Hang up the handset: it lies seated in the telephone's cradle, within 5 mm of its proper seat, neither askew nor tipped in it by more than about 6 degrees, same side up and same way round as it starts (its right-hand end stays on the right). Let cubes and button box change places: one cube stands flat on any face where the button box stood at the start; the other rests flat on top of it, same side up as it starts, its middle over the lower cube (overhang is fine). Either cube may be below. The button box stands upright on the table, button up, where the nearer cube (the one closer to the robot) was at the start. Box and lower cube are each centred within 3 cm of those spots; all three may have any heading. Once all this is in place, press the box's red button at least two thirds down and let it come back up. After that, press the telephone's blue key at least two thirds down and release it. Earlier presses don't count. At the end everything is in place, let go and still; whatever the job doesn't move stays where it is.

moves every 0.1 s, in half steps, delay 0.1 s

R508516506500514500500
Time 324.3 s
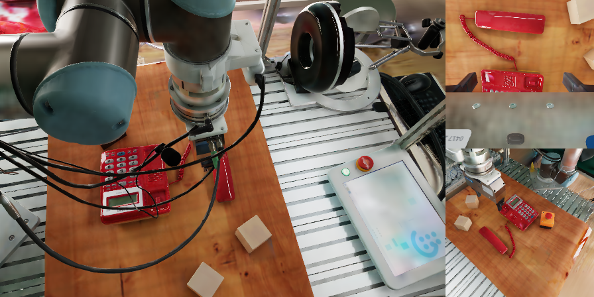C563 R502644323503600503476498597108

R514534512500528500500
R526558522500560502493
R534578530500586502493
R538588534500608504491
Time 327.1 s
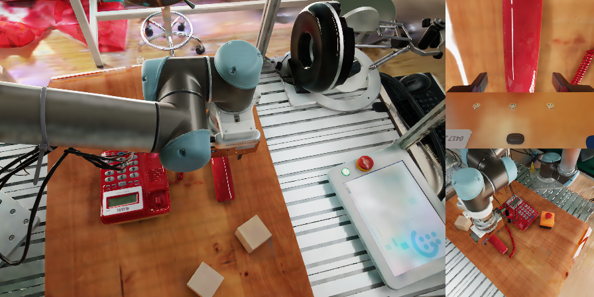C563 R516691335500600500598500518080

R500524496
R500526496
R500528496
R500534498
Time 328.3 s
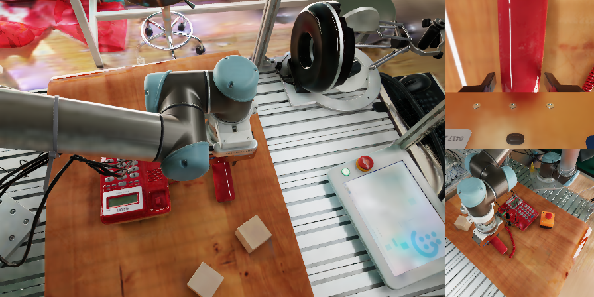C563 R516699335500600500598500518060

R500500500500500500460
R500500500500500500460
R500500500500500500460
R500500500500500500460
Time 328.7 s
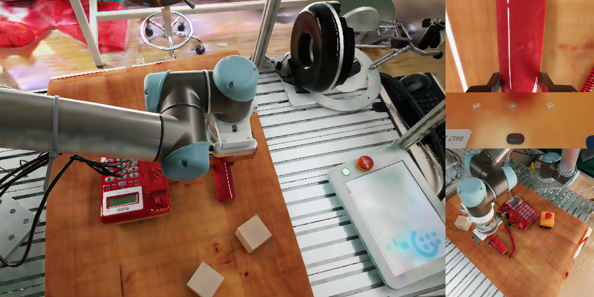C563 R516699335500600500598500518048

R500500500500500500460
R500500500500500500460
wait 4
R498478498
R496458498
R466424490498500500490
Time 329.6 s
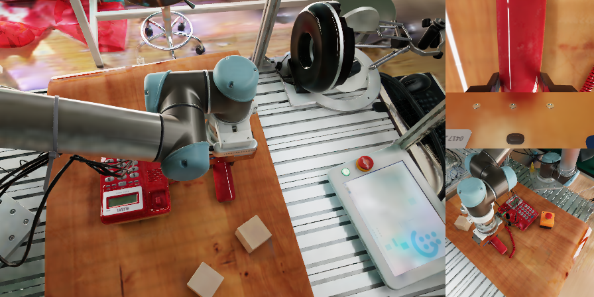C563 R516699335500600500598500518048

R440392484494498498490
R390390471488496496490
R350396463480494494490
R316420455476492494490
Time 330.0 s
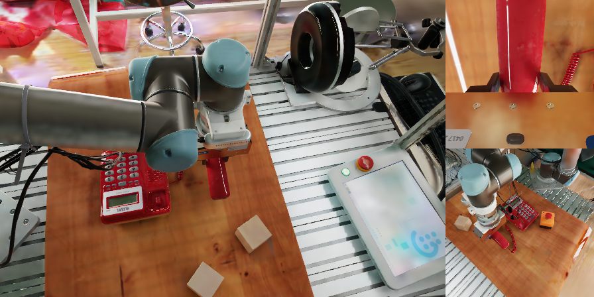C563 R509689333500600498598500519048

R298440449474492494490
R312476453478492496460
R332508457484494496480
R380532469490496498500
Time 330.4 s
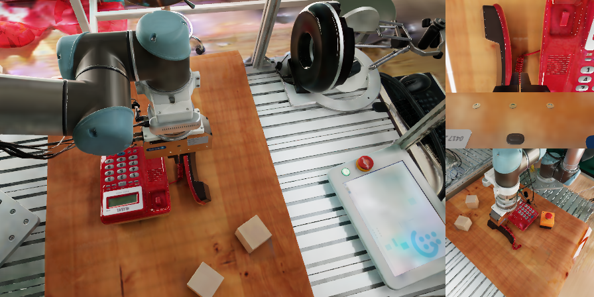C563 R487681328502599488598500522001

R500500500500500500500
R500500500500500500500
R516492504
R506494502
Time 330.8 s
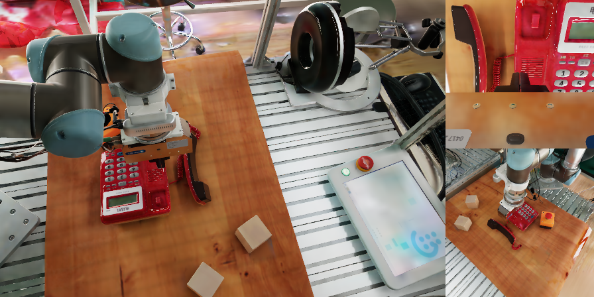C563 R479683326503599485597500523000

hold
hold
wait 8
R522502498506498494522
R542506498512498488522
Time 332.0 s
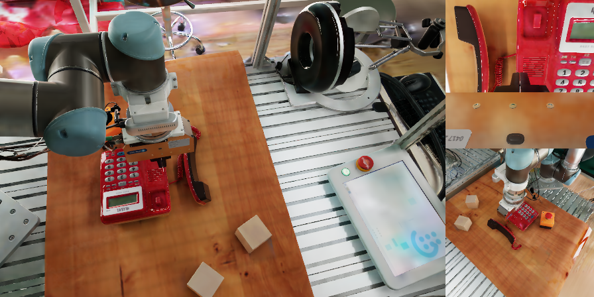C563 R480682326503599486597501523002

R580518496528496472540
R610530495540494460537
R602542497538494462526
R588550497530494468509
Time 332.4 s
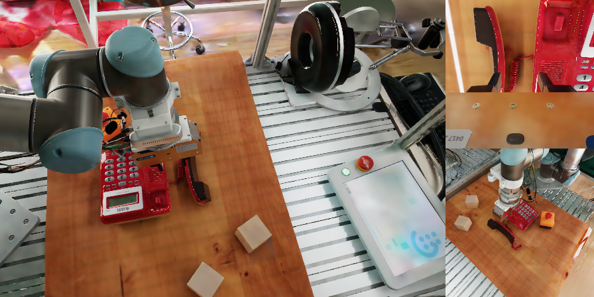C563 R488684326512599495597489523050

R558540498518496478500
R534528498510498488500
R516520498504498494500
R506512498
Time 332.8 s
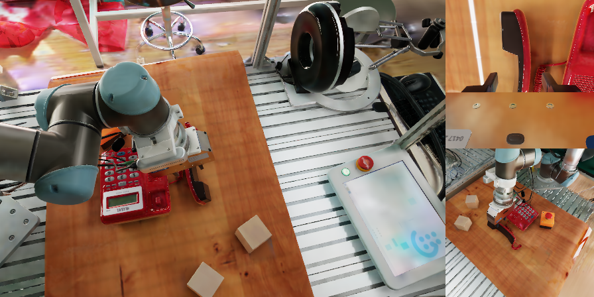C563 R496689326523597505594476524055

R502508498
R500506500
hold
hold
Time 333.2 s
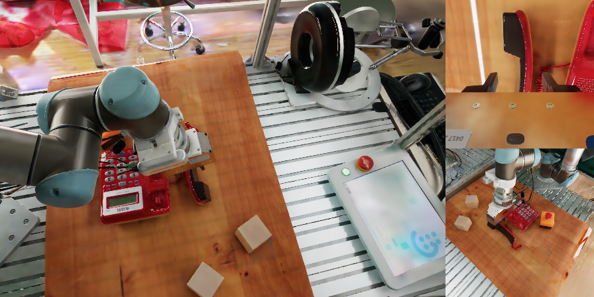C563 R497690326524597506594476524055

hold
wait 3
R502506500
R502512500
R504520502
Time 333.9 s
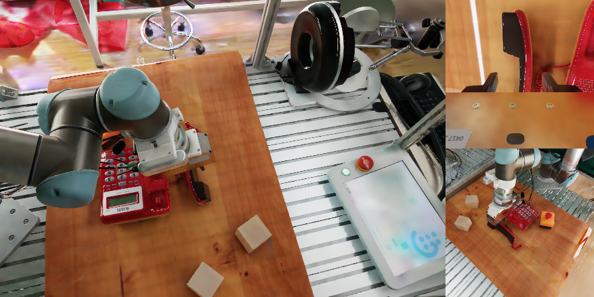C563 R497690326524597506594476524055

R506524502
R506526502
R506528502
R508528502
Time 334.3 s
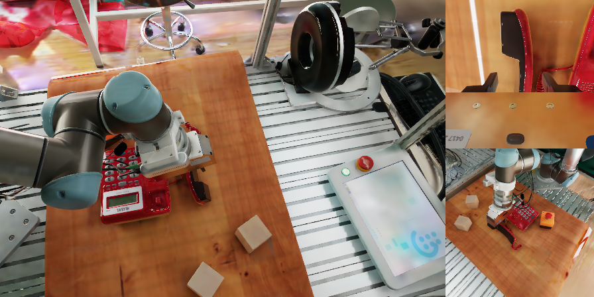C563 R497693326524597506594476524055

R508528502
R508530502
R508532502
R508534502
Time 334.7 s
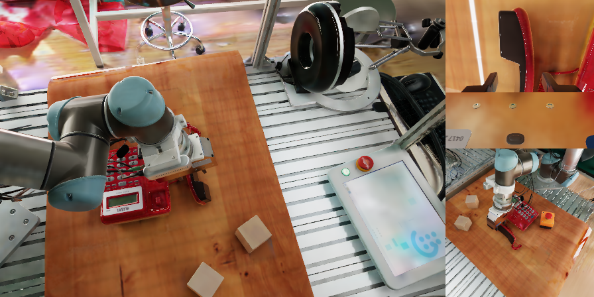C563 R498696326524597506594476524055

R508536500
R506526500
R504518500
R504510500500502500460
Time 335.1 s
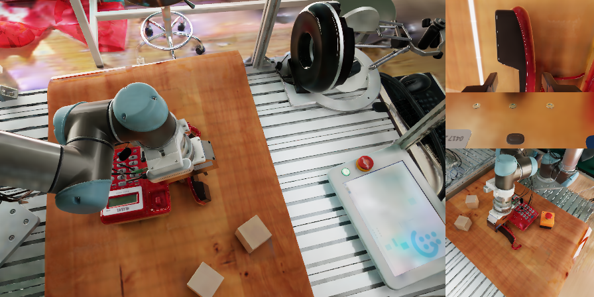C563 R499700326524597506594476524055

R502506500500502500460
R502502500500500500460
R500500500500500500476
R500500500500500500478
